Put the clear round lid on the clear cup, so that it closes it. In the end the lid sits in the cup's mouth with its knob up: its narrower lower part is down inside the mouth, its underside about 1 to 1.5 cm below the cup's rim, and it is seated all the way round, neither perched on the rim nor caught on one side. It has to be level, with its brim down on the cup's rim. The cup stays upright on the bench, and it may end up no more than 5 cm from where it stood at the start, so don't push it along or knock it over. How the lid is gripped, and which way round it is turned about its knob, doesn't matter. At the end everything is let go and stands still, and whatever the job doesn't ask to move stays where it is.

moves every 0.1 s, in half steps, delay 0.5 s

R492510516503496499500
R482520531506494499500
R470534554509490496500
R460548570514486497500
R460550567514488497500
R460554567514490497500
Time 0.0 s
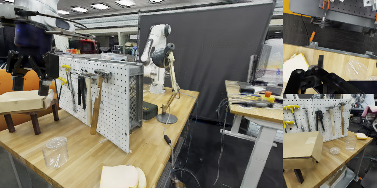C518 R428531336489596475405498531088e374431257

R459556569514492497500
R458558573517492496500
R467544552511496498500
R467546552511496498500
R466550557514496497500
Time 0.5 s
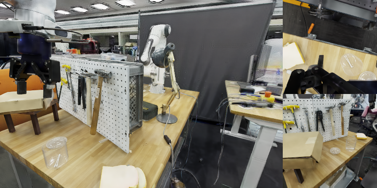C518 R423538347494598481403498523088e375430260

R460558567517496496500
R466546549513498499500
R465550551513500499500
R466552557513500499500
R462560563515500498500
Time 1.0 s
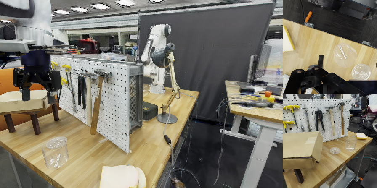C518 R417547358497599488401499517088e378429266

R467548548512500500500
R466554549512500500500
R468556553513502499500
R463564562515502498500
R468552546512502500500
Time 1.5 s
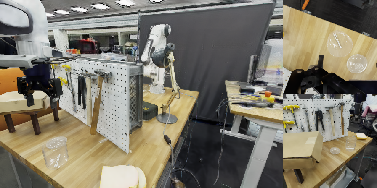C518 R412555367499600495401499515088e380429273

R467556548512502500500
R469558552513502499500
R466566561515504498500
R473552547510504499500
R473558547510502499500
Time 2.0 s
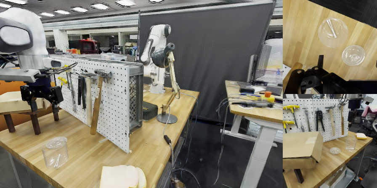C518 R406566377500600503401500513088e383430284

R476560553511502498500
R475564562511502498500
R478554553508502498500
R482554548506500499500
R486548544
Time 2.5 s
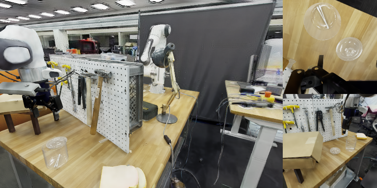C518 R401576384501600510401499514088e385432296

R489542540503498499500
R491536537
R496530533
R496524528
R499522523503498499500
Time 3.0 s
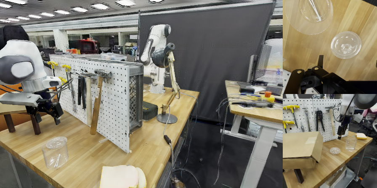C518 R397585391501599513401499514088e387436306

R499520521
R499518521
R499518521
R500514519
R500508514
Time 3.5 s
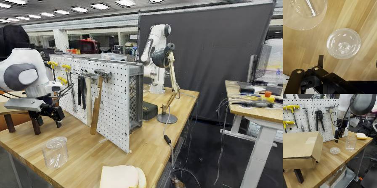C518 R396591395500599513401499512088e389439314

R502504511
R504500509
R504500509
R504498509
R502500508
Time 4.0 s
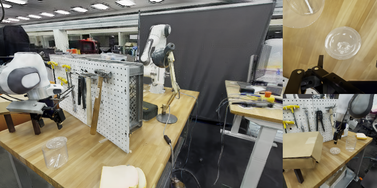C518 R395593396500599513401498512088e389441317

R500500504
hold
hold
hold
hold
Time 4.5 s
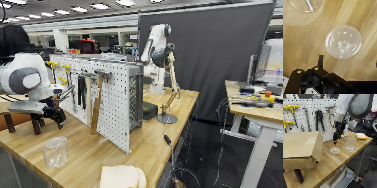C518 R396593397501599514401499512088e389442317

R501522503500500500465
R500546504500500500465
R498562506500498500467
R497568508498498499476
R499562509498500499485
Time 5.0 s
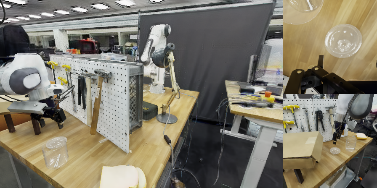C518 R395593398501599514401499512088e389442319

R501546510500500500495
R501536510
R502526508
R503522507
R501520506
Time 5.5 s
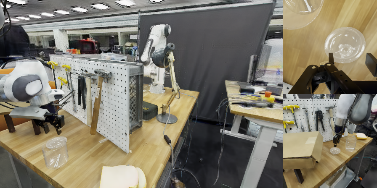C518 R395603398501599514401500511052e389447324

R500516504
R500518504
R500518504
R500514504
R501510503
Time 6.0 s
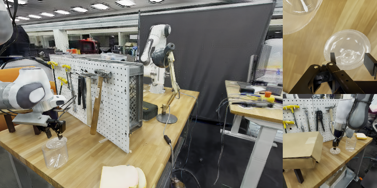C518 R395608399501599514401499511053e390451329

R501504503
hold
hold
hold
hold
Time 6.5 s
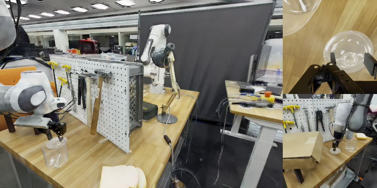C518 R395610399501599514401499511053e390453331

hold
R498500499500500500460
R498500499500500500460
R499500497500500500460
R501500498500500500460
R501500498500500500468
R501500498500500500475
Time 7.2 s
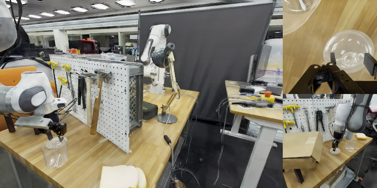C518 R395611400501599515401499511051e390453332

R501500498500500500475
R501500498500500500475
hold
hold
hold
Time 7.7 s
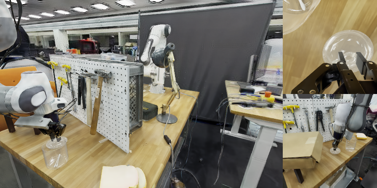C518 R395610400501599515401499511026e390452330

hold
R499486497
R499470497
R502438494
R503404492
R509366475497502501490
R514336456496504500490
R511366453494504501490
R520370425496508502490
R526380403496510502490
R536404388496512502490
R539420383496512502490
R538438384497512501490
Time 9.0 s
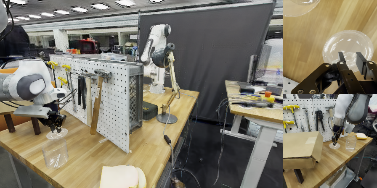C518 R398593401502599516401500513026e389444320

R525456405497508501490
R523468415497508501490
R521476426496508502490
R521480433496508502490
R520482442499506502490
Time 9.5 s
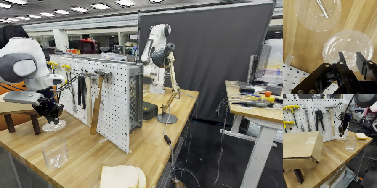C518 R405579387503599515402500522026e387434301

R517482451
R514482456499504502490
R511484464
R512484467
R512484470499502502490
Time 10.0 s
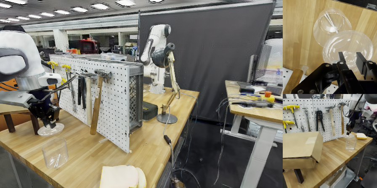C518 R409577375504599514404500528026e385430290

R512484470
R511486471500502500490
R508486477
R506486483
R503484488
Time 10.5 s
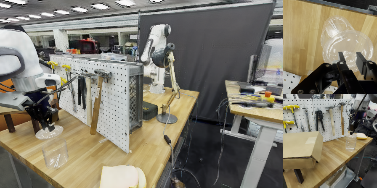C518 R411577370504599514405500531026e385430287

R504484490
R504486490
R504486490
R502488489
R500490493
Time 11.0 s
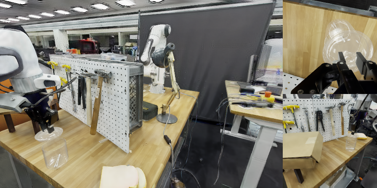C518 R412577369505599514405500532026e384430285

R497494493
R497498498
hold
hold
hold
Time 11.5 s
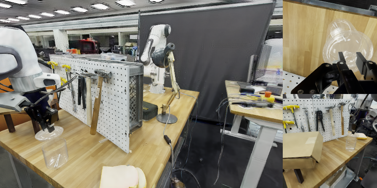C518 R413575368505599514405500532026e384429284

hold
hold
hold
hold
hold
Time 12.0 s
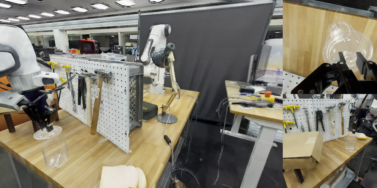C518 R412575367505599514405500531026e383429282

hold
hold
hold
hold
hold
R502500504
R502498504
R502498504
R502498504
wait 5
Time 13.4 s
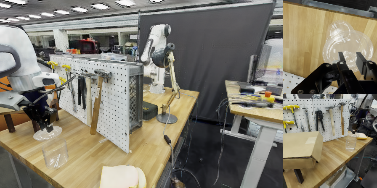C518 R412575367505599514405500531026e383429283

R500514496491500504490
R501526491484500506490
R502538494477500509490
R503546502476500508490
R504546509481500507490
R504546512488500504490
R506540513494500501490
R506532513
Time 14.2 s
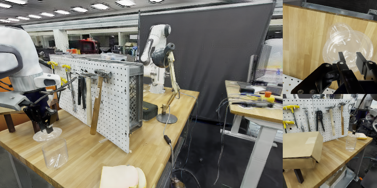C518 R412577366502600509405500532026e384430286

R507524514
R508518517
R508514517
R509514515
R507512514
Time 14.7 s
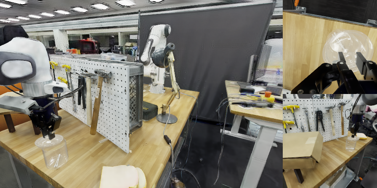C518 R412584367499600500405499532026e388432295

R507512514
R507512514
R507510512
R506510509
R506508509
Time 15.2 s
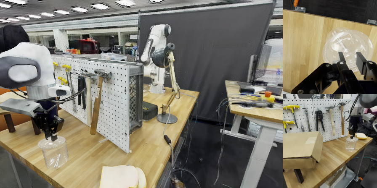C518 R413587369498600500405499532026e390433299

R506506506
R504504505505498496490
R502506501509498494490
R501506498514498493490
R500508493517498492490
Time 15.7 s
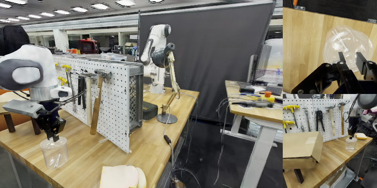C518 R413588371498600500405498532026e391434302

R497508486518500490490
R495506482517500492490
R494506480516500494490
R491504480510500495490
R492502483507500497490
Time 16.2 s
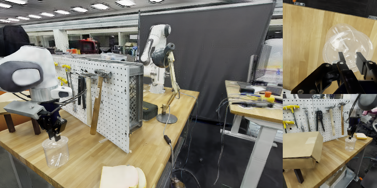C518 R414589372500600505405499532026e391434302

R493502486
R493500486
R493500486
R493500486
R494500487
